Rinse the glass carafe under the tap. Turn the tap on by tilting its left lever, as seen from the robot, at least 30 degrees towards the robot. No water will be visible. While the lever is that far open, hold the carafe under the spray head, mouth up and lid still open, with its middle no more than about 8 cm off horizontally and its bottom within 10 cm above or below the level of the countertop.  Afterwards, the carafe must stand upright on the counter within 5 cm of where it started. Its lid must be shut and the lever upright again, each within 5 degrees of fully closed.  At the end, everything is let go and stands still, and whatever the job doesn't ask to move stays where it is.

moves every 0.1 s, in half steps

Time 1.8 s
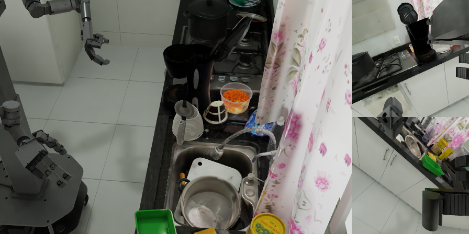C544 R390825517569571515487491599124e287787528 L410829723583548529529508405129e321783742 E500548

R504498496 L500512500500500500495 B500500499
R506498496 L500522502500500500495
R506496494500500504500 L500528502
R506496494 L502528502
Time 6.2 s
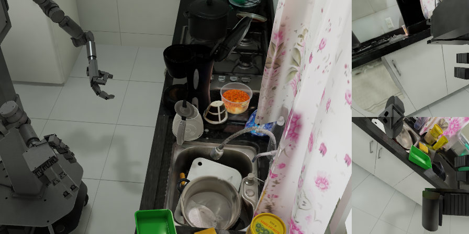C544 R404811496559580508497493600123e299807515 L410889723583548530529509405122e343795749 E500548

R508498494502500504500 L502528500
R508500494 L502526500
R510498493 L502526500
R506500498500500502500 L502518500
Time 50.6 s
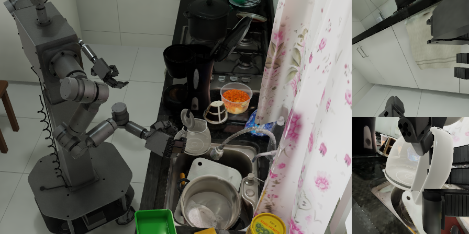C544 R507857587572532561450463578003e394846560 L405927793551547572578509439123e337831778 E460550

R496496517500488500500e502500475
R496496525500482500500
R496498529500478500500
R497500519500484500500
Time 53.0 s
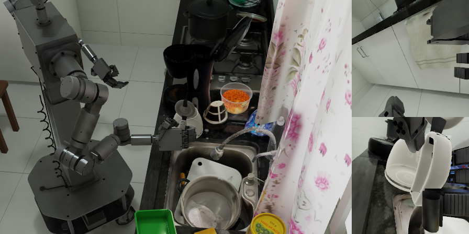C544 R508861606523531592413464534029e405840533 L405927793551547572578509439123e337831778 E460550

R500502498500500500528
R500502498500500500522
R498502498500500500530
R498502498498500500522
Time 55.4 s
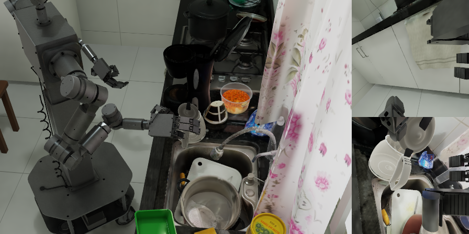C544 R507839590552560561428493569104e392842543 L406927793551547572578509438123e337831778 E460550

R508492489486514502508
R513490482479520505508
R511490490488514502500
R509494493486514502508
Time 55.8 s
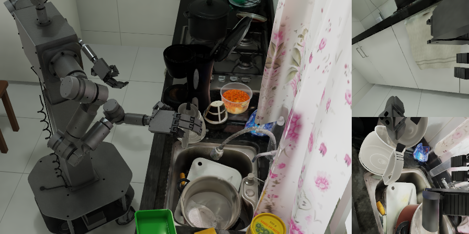C544 R509837587557567547436500577113e394845551 L406927793551547572578509438123e337831778 E460550

R512494488477520506507
R516490496481520505508
R517494504487516506505
R517500516495508505500
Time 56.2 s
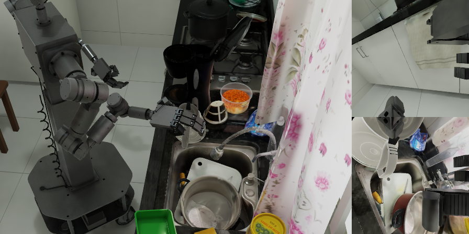C544 R512836587559575531446508584120e397847561 L406927793551547572578509438123e337831778 E460550

R514502524501502504500
R510504527503500506500
R510504525
R510506523503500504500e521504515
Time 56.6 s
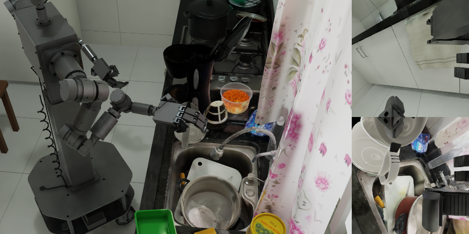C544 R514837592557576531446505584121e401848567 L406927793551547572578509438123e337831778 E460550

R510508525503500506500e521504517
R510506527
R510506527503500504500
R506504515
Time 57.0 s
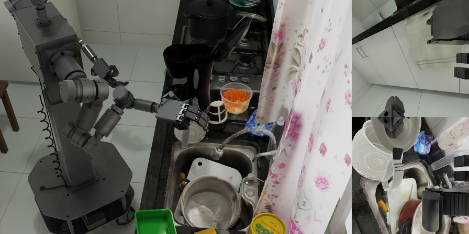C544 R516838597555577533446502584121e404848571 L406927793551547572578509438123e337831778 E460550

R506506515
R507510521500500502500
R508512525
R507510521501500504500
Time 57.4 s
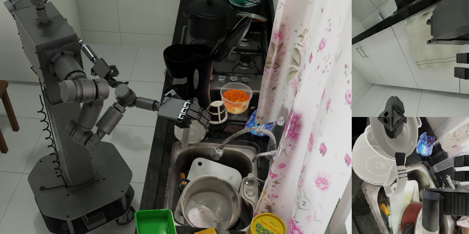C544 R518840602553578533446501584121e406848574 L406927793551547572578509438123e337831778 E460550

R507512519
R507514521
R508516523
R504510516
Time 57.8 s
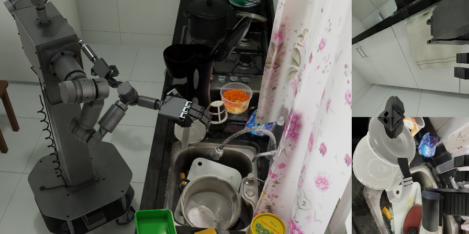C544 R519842606553578534446501584121e408848578 L406927793551547572578509438123e337831778 E460550

R504510514
R506514515
R507514517
R504512516
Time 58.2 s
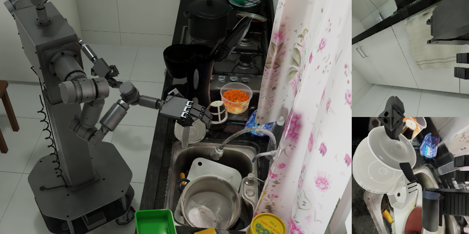C544 R520845609553578534446501584121e410847580 L406927793551547572578509438123e337831778 E460550

R504488514
R504466512
R506458511
R506458511
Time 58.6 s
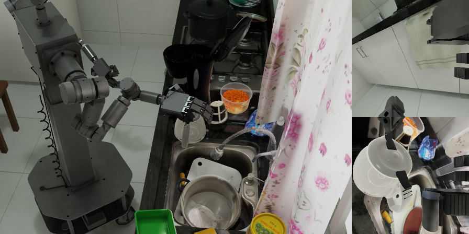C544 R521838611553578533446501584121e411847583 L406927793551547572578509438123e337831778 E460550

R503476508
R501494504
hold
hold
R509506493500498502500
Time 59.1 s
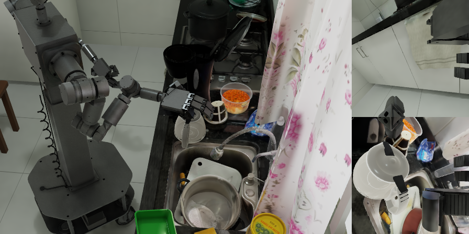C544 R522836612552578534446500584121e413846585 L406927793551547572578509438123e337831778 E460550

R518510487501498504500
R522512487499498506500
R523510488499498506500
R522510487501498506500
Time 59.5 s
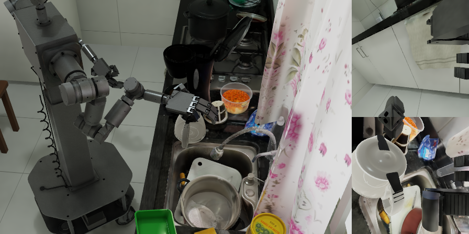C544 R526839609548581534445498583121e415847583 L406927793551547572578509438123e337831778 E460550

R522512487501498506500
R520512487499498506500
R513506492
R515508492501498504500
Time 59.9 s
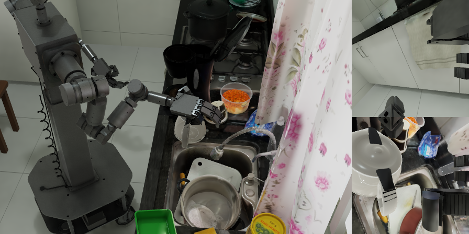C544 R530841607545582535444496583121e418846582 L406927793551547572578509438123e337831778 E460550

R521510489501498506500
R522512487501498506500
R522512487501498506500
R522512487499498506500
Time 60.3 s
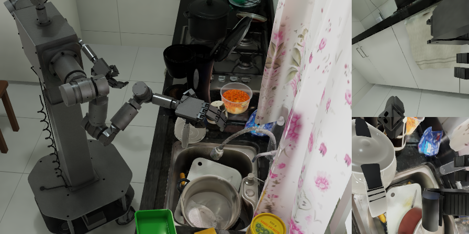C544 R535843604541584536443493582121e422846580 L406927793551547572578509438123e337831778 E460550

R522510487499498506500
R522510487501498506500
R515508492
R515508492499498504500
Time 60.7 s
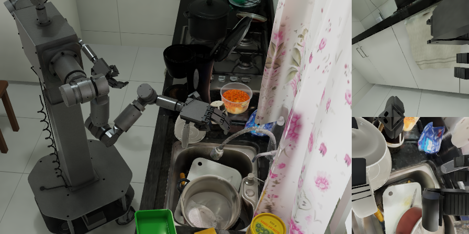C544 R539845601537586536442491581121e425846578 L406927793551547572578509438123e337831778 E460550

R519510489499498506500
R522510487501498506500
R522512487501498506500
R522512487499498506500
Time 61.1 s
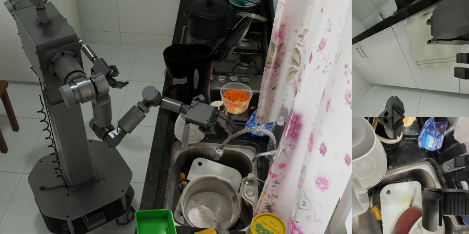C544 R543847599533587537442488580121e429845576 L406927793551547572578509438123e337831778 E460550

R522510487499498506500
R522510487501498506500
R515508492
R515508492501498504500
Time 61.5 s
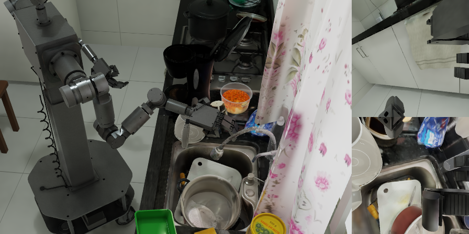C544 R547849596529588537441486580121e433844574 L406927793551547572578509438123e337831778 E460550

R519512489499498504500
R520512487499498504500
R520512487499498506500
R522512487501498506500
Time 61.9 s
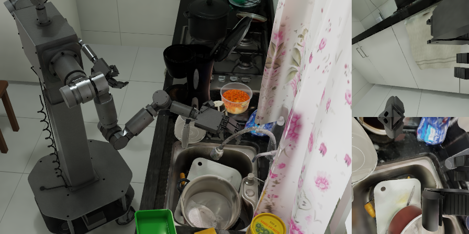C544 R551852594525589537441484579121e437843572 L406927793551547572578509438123e337831778 E460550

R522512487501498506500
R518510487499498506500
R519512489
R521514489
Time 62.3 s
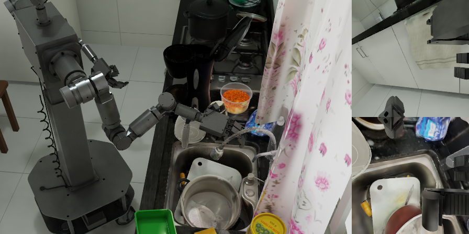C544 R555854591522590537440482578121e441841569 L406927793551547572578509438123e337831778 E460550

R520516487
R520514487
R520514487
R517512489
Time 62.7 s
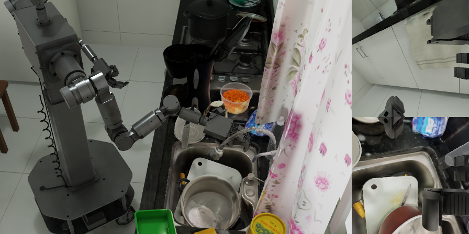C544 R559857588522590537440483578121e444840568 L406927793551547572578509438123e337831778 E460550

R515512490
R518514487
R520516487
R518518487
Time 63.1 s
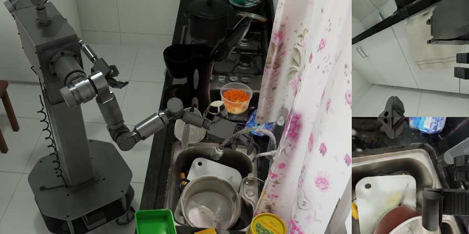C544 R563860586522590537440482578121e446839566 L406927793551547572578509438123e337831778 E460550

R518516487
R513510490
R515510492
R521512491
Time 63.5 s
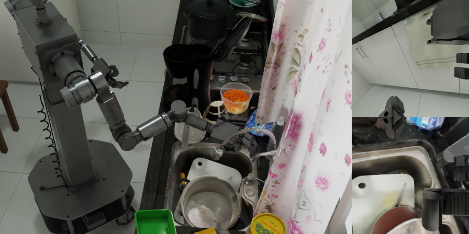C544 R567863584522590537440482578121e448838566 L406927793551547572578509438123e337831778 E460550

R523514488
R521514489
R523510490
R527504492
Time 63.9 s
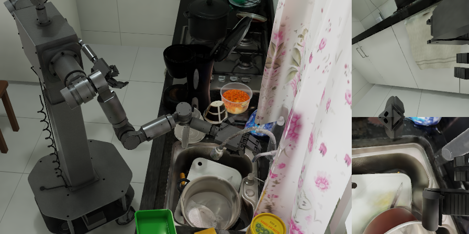C544 R572865582522590537440482578121e451836565 L406927793551547572578509438123e337831778 E460550

R521502493
R517494495
R520486497
R522482499
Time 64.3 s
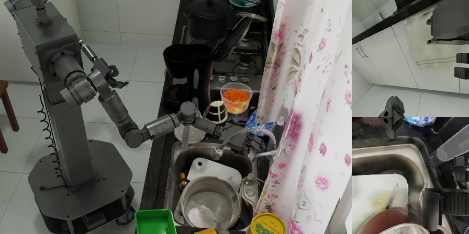C544 R576864581522590537440483578121e455833566 L406927793551547572578509438123e337831778 E460550

R520482499
R520484499
R522486499
R522492499
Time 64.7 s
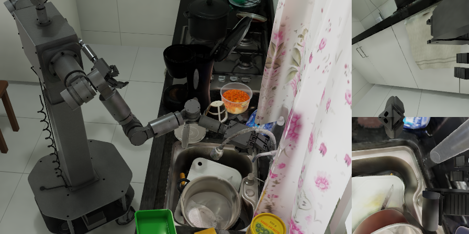C544 R581860580522590536440483579118e459830566 L406927793551547572578509438123e337831778 E460550

R522496499
R522494499
R520498499
R512498498
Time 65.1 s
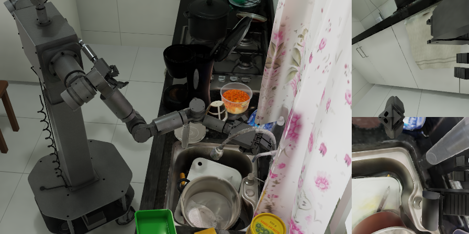C544 R584860579522590537441483579120e462827567 L406927793551547572578509438123e337831778 E460550

R504498499
R490496503
R479494505
R473492506
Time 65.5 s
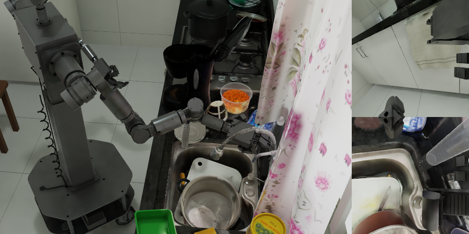C544 R582858580522590537440483578121e461828566 L406927793551547572578509438123e337831778 E460550

R477494506
R469484509e481516485
R459472512e477518483
R458452517
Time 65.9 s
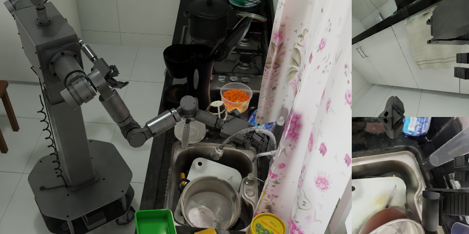C544 R575853582522591536440483579121e457832564 L406927793551547572578509438123e337831778 E460550

R461434520
R461428524
R461428524
R463426524
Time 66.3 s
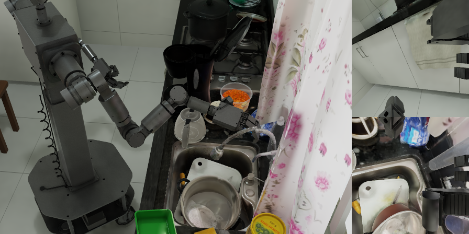C544 R567838586522591536441483579121e456832565 L406927793551547572578509438123e337831778 E460550

R463426524
R480458513
R495490505
hold
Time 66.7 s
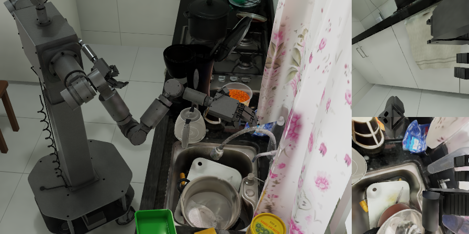C544 R563830589522590537440483578121e457832567 L406927793551547572578509438123e337831778 E460550

hold
hold
hold
hold
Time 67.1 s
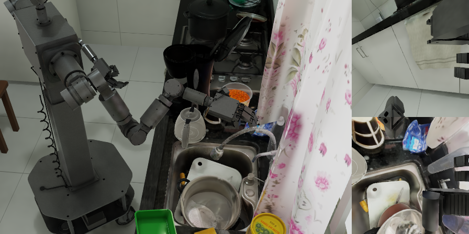C544 R563830589522590537440483578121e457832567 L406927793551547572578509438123e337831778 E460550

hold
hold
hold
hold
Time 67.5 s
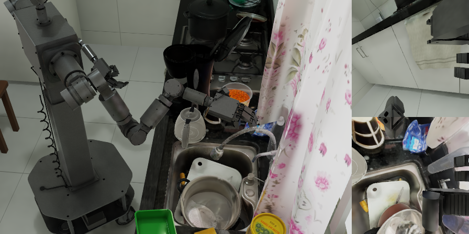C544 R563830589522590537440483578121e457832567 L406927793551547572578509438123e337831778 E460550

hold
hold
hold
hold
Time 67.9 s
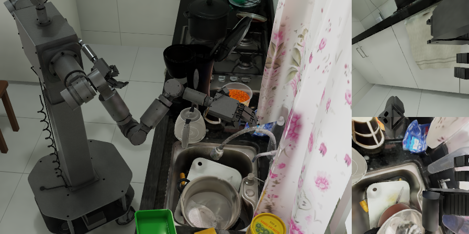C544 R563830589522590537440483578121e457832567 L406927793551547572578509438123e337831778 E460550

done
